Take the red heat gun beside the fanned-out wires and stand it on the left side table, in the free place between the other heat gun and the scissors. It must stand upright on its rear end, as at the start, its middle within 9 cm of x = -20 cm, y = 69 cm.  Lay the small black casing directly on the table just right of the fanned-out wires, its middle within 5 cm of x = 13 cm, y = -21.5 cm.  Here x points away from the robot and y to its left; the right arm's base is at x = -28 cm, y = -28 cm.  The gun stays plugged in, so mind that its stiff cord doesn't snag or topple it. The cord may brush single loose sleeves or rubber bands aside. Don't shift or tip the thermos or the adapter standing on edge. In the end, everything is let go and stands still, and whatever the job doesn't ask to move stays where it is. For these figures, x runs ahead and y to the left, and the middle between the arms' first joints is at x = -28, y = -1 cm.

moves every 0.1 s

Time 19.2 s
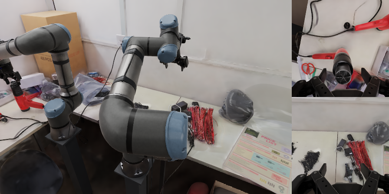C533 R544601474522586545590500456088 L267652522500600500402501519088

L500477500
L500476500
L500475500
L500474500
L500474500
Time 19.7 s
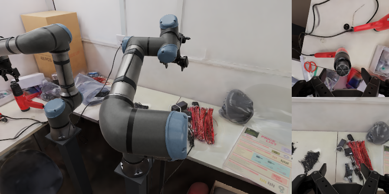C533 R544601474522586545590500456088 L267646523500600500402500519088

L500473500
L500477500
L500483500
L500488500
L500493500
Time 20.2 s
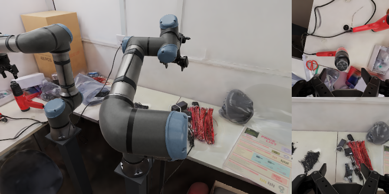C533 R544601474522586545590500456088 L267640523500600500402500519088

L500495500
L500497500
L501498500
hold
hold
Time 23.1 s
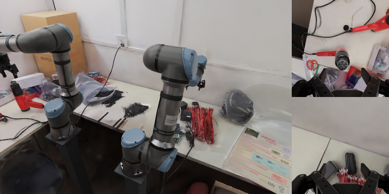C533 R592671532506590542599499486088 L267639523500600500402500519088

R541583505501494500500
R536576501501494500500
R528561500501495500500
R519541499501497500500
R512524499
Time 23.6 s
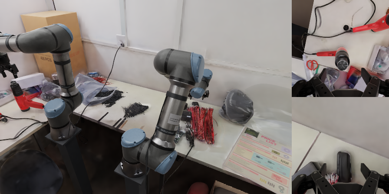C533 R602691533504590544600500492088 L267639523500600500402500519088

R506513499
R503506500
R502503500
hold
hold
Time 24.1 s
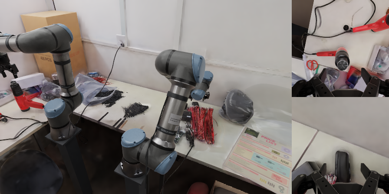C533 R603694532504590544600500492088 L267639523500600500402500519088

hold
hold
hold
R500505502500500500482
R500511503500499500482
R500517505500499500482
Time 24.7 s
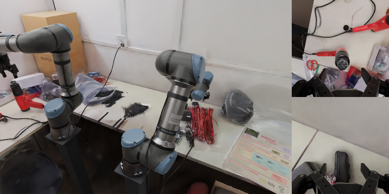C533 R603695533504590544600500492083 L267639523500600500402500519088

R500520506
R500518506500499500491
R499518506
R499519507
R499521508
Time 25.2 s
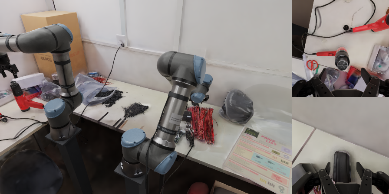C533 R604700534503590544600500493070 L267639523500600500402500519088

R499522508500499500500
R499518507
R499516506
R499514506
R499511505500499500460
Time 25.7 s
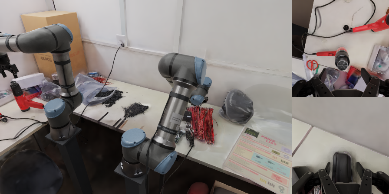C533 R604705536503590544600500494070 L267639523500600500402500519088

R499508505500499500460
R499505503500499500460
R499503502
R499501502499500500460
R498501501499500500460
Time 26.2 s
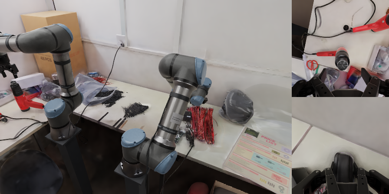C533 R604707537503590544600500494048 L267639523500600500402500519088

R498501501499500500460
R499501500500500500460
R499498501
R500495502
R501490503
R502485503
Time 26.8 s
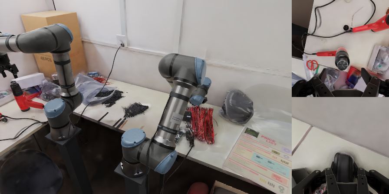C533 R604707537503590544600500494048 L267639523500600500402500519088

R502479503
R502475503
R501473502
R501472501
R501472501
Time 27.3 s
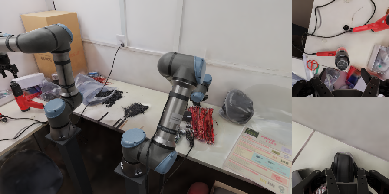C533 R604701538503590544600500494048 L267639523500600500402500519088

R501478500
R501478500
R501477500
R501475500
R501474500
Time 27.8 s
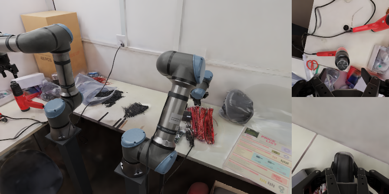C533 R604695538503590544600500494048 L267639523500600500402500519088

R501473500
R501478500
R501484500
R501489500
R501493500
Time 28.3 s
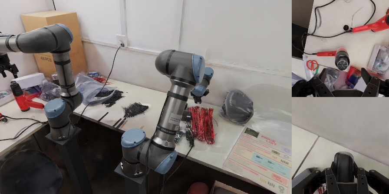C533 R604689538503590544600500494048 L267639523500600500402500519088

R501495500
R501496500
R501498500
hold
hold
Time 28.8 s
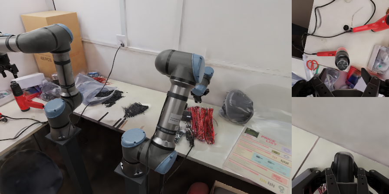C533 R604688538503590544600499494048 L267639523500600500402500519088

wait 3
R492499500
R472495500499499500490
R441489498499498501490
R407483493499496500490
R376479482499495500490
R396483483499496500490
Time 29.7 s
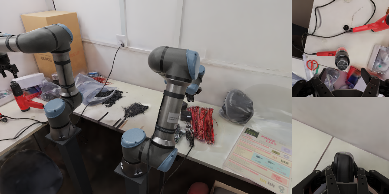C533 R589685537502590544600500496048 L267639523500600500402500519088

R382484470499495500490
R374488456499495500490
R398492461499496500490
R391495447500495500490
R393500435500495500490
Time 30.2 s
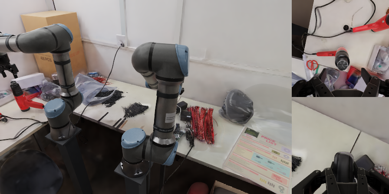C533 R551680526500590543600500501048 L267639523500600500402500519088

R393505424500495500490
R419506438500496500490
R430510437501496500490
R445511444501496500490
R457511454501497500490
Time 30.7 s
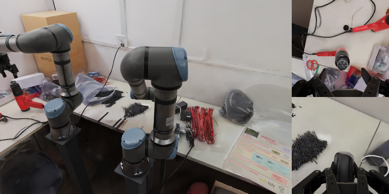C533 R526682507498590544600500506048 L267639523500600500402500519088

R471508467
R483506480
R491504489
R495502494
R498501497
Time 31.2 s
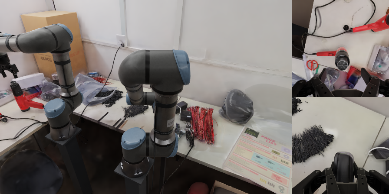C533 R521684501497590544600500507048 L267639523500600500402500519088

R499501498
hold
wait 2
R500506500
R500512501
R500518501
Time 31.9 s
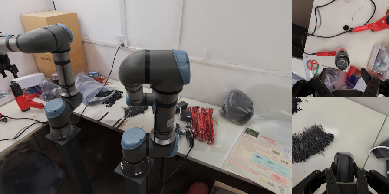C533 R520685500497590544600500507048 L267639523500600500402500519088

R500522501
R500524500
R500524500
R500522500
R500522500
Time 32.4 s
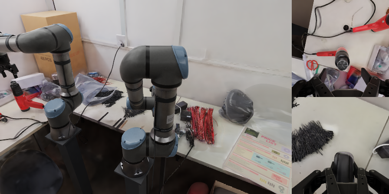C533 R520692500497590544600500507048 L267639523500600500402500519088

R500522500
R500523500
R500524500
R500525500
R500525500
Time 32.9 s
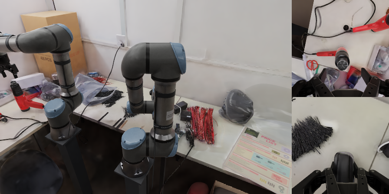C533 R520698500497590544600500507048 L267639523500600500402500519088

R500522500
R500519500
R500516500
R500513500
R500510500
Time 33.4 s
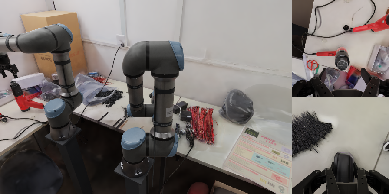C533 R520704500497590544600500507048 L267639523500600500402500519088

R501508500500500500527
R501506500500500500527
R501504500500500500527
R501503500500500500527
R500496500500500500526
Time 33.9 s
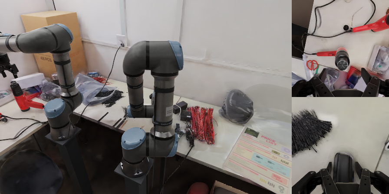C533 R520706500497590544600500507070 L267639523500600500402500519088

R500489500500500500511
R500483500
R500478501
R500476501
R501478501
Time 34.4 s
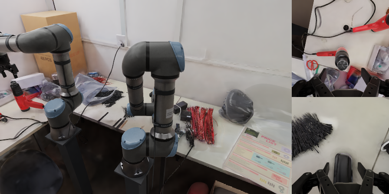C533 R520702500497590544600500507075 L267639523500600500402500519088

R501477501
R501477501
R500476501
R500475500
R500475500
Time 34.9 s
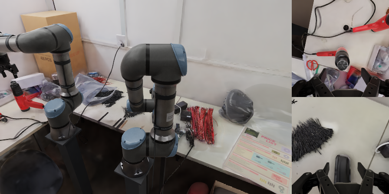C533 R520694500497590544600499507075 L267639523500600500402500519088

R500477500
R500483501
R500489501
R500494501
R500496501
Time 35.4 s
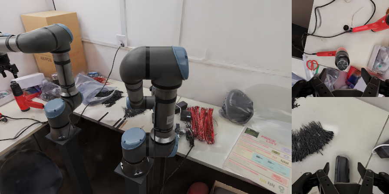C533 R520690500497590544600499507075 L267639523500600500402500519088

R500498501
hold
hold
hold
hold
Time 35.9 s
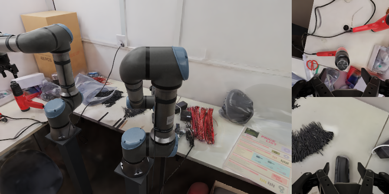C533 R520689500497590544600499507075 L267639523500600500402500519088

hold
hold
hold
hold
hold
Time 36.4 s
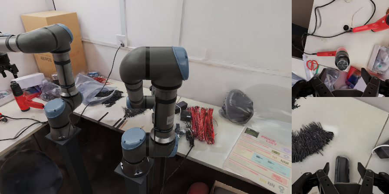C533 R520689500497590544600500507075 L267639523500600500402500519088

hold
hold
hold
hold
hold
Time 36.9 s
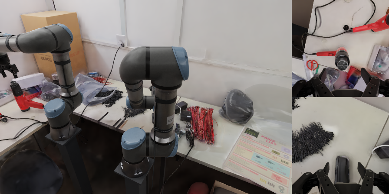C533 R520689500497590544600500507075 L267639523500600500402500519088

done
